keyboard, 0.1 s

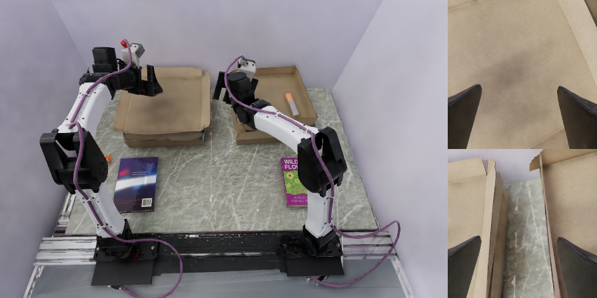R 37 650 649, -12 34 93, 96 26 3, 87. L -258 631 643, 45 54 72, 89 -21 -40, 87. Camera 858, 2 86 52, 100 -2 0

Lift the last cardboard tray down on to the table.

R> a12 w1 j1 L> a15 f3 w2 k1 q2
